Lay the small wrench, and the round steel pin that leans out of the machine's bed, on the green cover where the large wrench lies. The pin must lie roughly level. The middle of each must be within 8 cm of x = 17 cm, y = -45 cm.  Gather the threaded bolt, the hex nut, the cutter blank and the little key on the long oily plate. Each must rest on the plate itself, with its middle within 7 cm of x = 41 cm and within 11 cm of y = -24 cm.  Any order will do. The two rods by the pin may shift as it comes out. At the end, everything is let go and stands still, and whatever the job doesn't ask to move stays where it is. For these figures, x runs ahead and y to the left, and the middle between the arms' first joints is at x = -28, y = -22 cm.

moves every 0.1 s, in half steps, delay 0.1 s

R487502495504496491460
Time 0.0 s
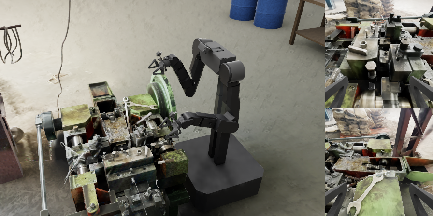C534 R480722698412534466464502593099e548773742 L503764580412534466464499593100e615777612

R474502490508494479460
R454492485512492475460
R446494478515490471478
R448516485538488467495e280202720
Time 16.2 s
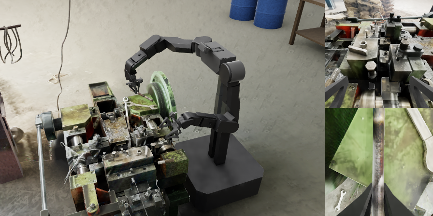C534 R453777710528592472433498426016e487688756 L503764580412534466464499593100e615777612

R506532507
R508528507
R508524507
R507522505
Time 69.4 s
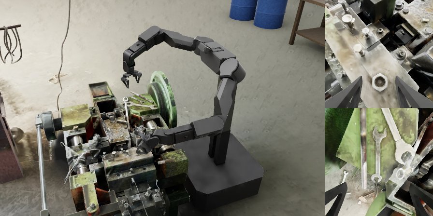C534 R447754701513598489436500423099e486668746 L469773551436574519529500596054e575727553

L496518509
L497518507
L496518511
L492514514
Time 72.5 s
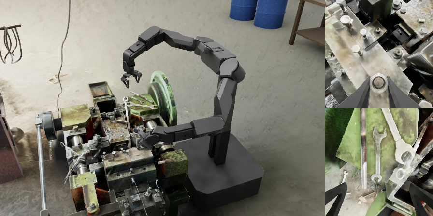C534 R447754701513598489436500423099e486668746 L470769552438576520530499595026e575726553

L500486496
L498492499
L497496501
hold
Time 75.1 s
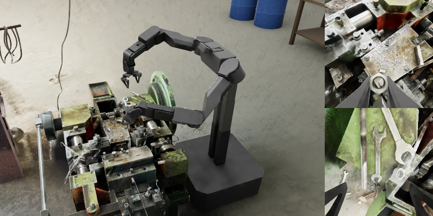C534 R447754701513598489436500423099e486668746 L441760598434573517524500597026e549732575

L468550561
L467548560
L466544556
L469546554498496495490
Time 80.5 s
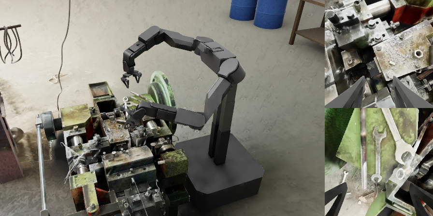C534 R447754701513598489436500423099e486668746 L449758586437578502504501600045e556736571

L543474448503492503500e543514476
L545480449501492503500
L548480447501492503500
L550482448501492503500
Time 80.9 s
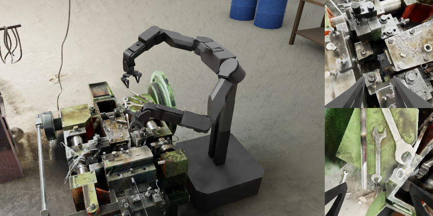C534 R447754701513598489436500423099e486668746 L458756576437578498498501600045e564737566

L553488451501492503500
L555492457501492503500
L556494459501492503500
L557498462502492501500
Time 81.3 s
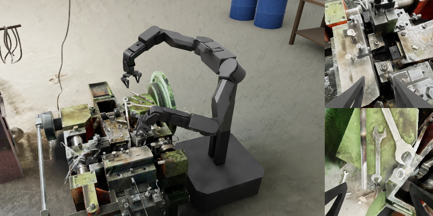C534 R447754701513598489436500423099e486668746 L468756566438578494492501600045e574738561

L557502462504492501500
L558506464501492503500
L560510465501492503500
L561514469501494503500
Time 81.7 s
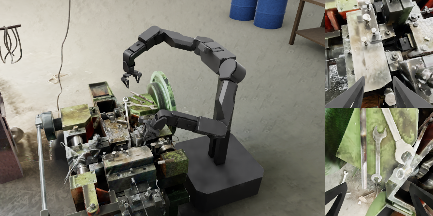C534 R447754701513598489436500423099e486668746 L479759558439578490485501599045e585740558

L558514471501494503500
L560518471502494501500
L559520475502492501500
L559524475502492501500
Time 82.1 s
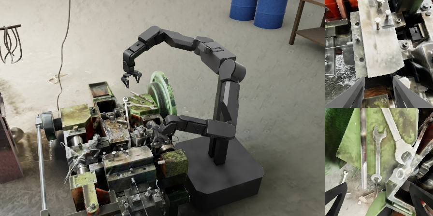C534 R447754701513598489436500423099e486668746 L491764551440579487480500598045e597741556

L558526477501494503500
L556528476499494502500
L553528479500494500500
L531516490
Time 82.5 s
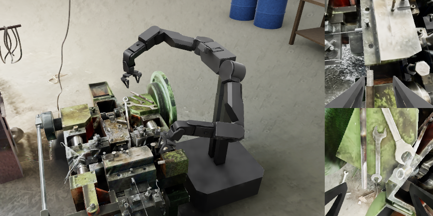C534 R447754701513598489436500423099e486668746 L502772547441579484475501597045e607742556

L524514494
L522512493503498503500
L527520491
L522514493502498501500
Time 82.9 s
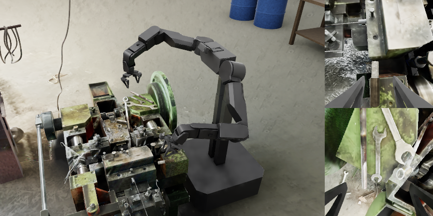C534 R447754701513598489436500423099e486668746 L507776545441579484473500596045e612742556

L510504495
L508504495
L506506496
L508512497
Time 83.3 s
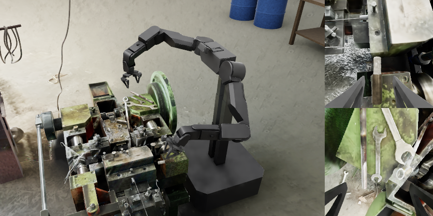C534 R447754701513598489436500423099e486668746 L508778545440578484474500596045e614743557

L508514495502498501500
L506512496
L508514495
L507510494
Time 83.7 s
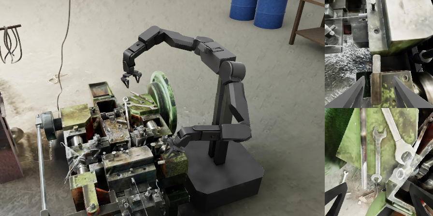C534 R447754701513598489436500423099e486668746 L508779545439578484474500597045e615743557

L505508493
L503504493
L502504494
L504502495
L504502495
L501504496
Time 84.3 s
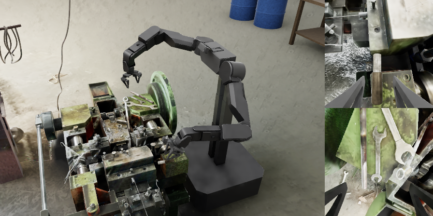C534 R447754701513598489436500423099e486668746 L509780545440578484473500596045e616743557

L501502498
hold
hold
hold
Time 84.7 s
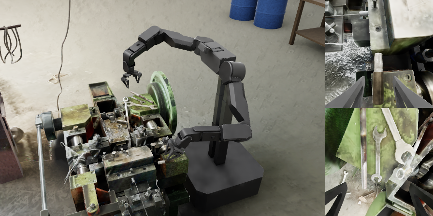C534 R447754701513598489436500423099e486668746 L509780544440578484473499596045e616743557

L502508501
L503516499
L504524500
L504526500
L501524503
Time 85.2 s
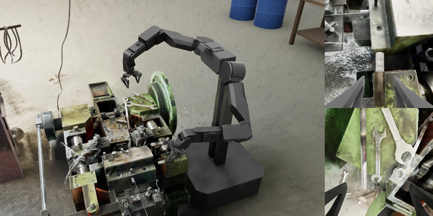C534 R447754701513598489436500423099e486668746 L510783543439578483473499596045e617743557

L500526506
L500524506
L500524504
L500524504
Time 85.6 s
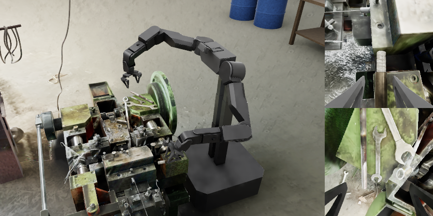C534 R447754701513598489436500423099e486668746 L510785543439577484472499596045e617744558

L502520507
L501516509
L499510508
L499508508
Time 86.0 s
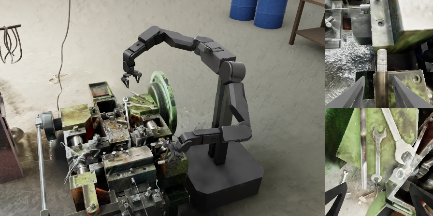C534 R447754701513598489436500423099e486668746 L510787543439578483472499596045e616745558

L500508506
L499508508
L498506506
L499504504
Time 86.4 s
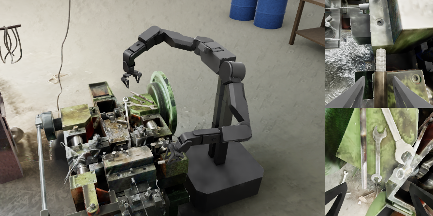C534 R447754701513598489436500423099e486668746 L510787544439578484473499596045e616745559

hold
hold
hold
L500500500498498499460
L500500500500498500460
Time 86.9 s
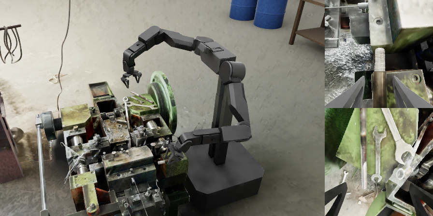C534 R447754701513598489436500423099e486668746 L510788543440578483472500596032e616745559

L499498504502500501469
L500498500500500500480
L500498500500500500480
L500498500500500500480
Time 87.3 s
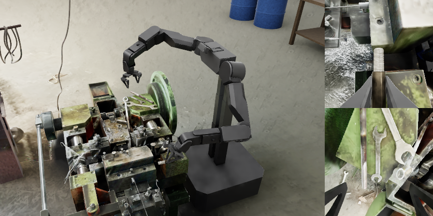C534 R447754701513598489436500423099e486668746 L510788544440578483472500596021e616745559

L500486500
L499474502
L498444499
L497414497
L491424495495502507490
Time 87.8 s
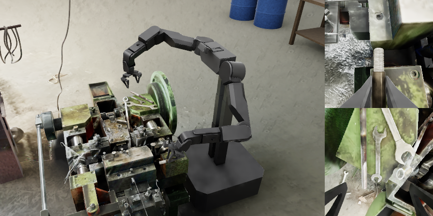C534 R447754701513598489436500423099e486668746 L512786545445582485472498596021e616744558

L483438489494502511490
L486464492496500509490
L489472494497500507490
L489472494498500506490
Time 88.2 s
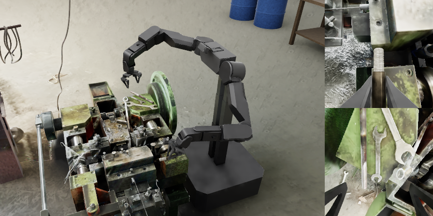C534 R447754701513598489436500423099e486668746 L511782545443581484472499596021e617743557

L491472495496502505490
L491474495496502505490
L494480493
L498490495
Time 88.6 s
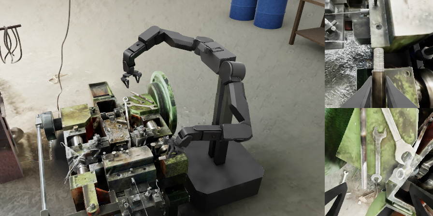C534 R447754701513598489436500423099e486668746 L511779544441579483472500596021e617742557

hold
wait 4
L479478509500502500490
L461458519500504500490
L439440532499510504490
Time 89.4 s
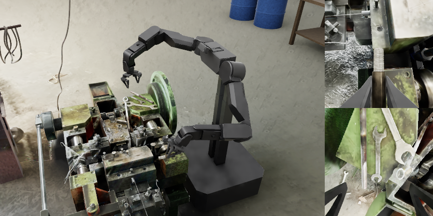C534 R447754701513598489436500423099e486668746 L508774544442580483473500596021e613741556

L434444544501512503490
L438458545502510501490
L441464542502510501490
L445470539500510500490
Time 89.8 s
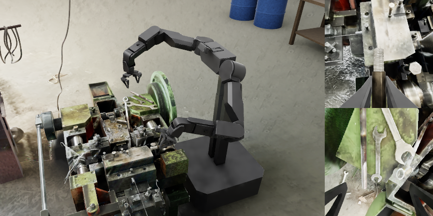C534 R447754701513598489436500423099e486668746 L497762550439578487479499598021e603740555

L444472536500508500490
L444478536501508498490
L441480538501508496490
L442488534501506496490
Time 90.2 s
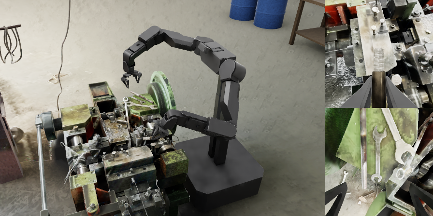C534 R447754701513598489436500423099e486668746 L486753557437578491486500599021e591739555

L440490535501508496490
L441498542501508496490e437484508
L440500541501508496490e436480510
L440504546502510494490
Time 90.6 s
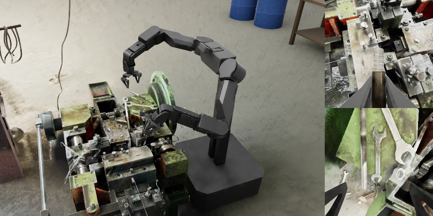C534 R447754701513598489436500423099e486668746 L476748564437577494492501600021e580736557

L439510549502508494490
L439514549501508496490
L440522550501510496490
L443528549502508494490
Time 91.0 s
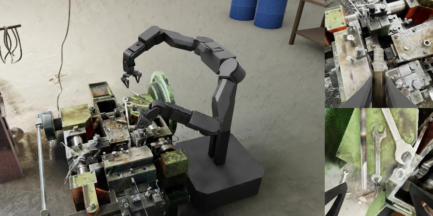C534 R447754701513598489436500423099e486668746 L464747573436577500499500600021e569734561

L444532547500508494490
L444536552500508496490e446488529
L447540550500508496490e447490531
L451544550500508494490
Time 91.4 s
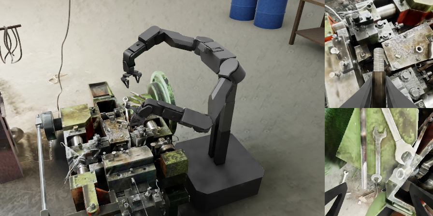C534 R447754701513598489436500423099e486668746 L454750582436577503505501600021e560732566

L450546552502508494490
L450548552500508494490
L453550551498508493490
L456554550498506493490
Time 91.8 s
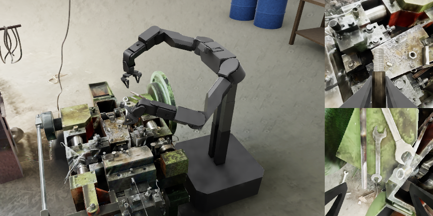C534 R447754701513598489436500423099e486668746 L445755592436577508511499599021e551731572

L458554550500506496490
L459556551500508496490
L462560550498508493490
L463562548498506493490
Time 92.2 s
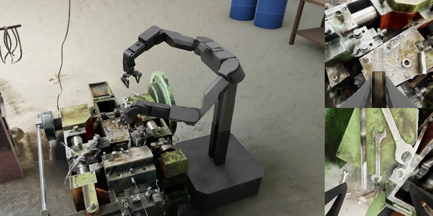C534 R447754701513598489436500423099e486668746 L436763601437576512517499599021e544730579

L463562546498506493490
L469568544497506492490
L473568537497504492490
L488554525498502493490
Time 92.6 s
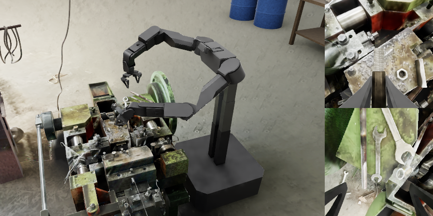C534 R447754701513598489436500423099e486668746 L429771609437576515522499598021e537728587

L505552510497500492490
L514552503496500494490
L518556504498500495490
L519558505498500495490
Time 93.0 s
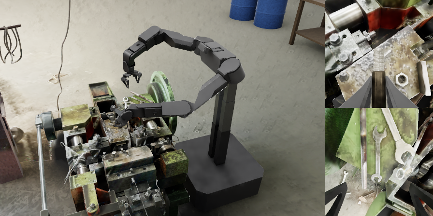C534 R447754701513598489436500423099e486668746 L428775610436576514521499598021e535727590

L523560507498500493490
L521554506499500491490
L519548505498500493490
L518546504498500495490
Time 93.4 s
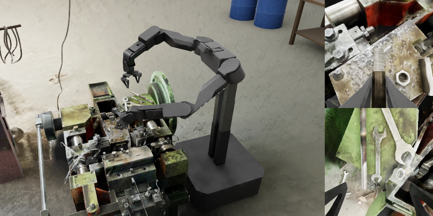C534 R447754701513598489436500423099e486668746 L430779610437576515521499598021e536729591

L521546508498500495490
L521548506497500492490
L518542503497500492490
L515532501498500495490
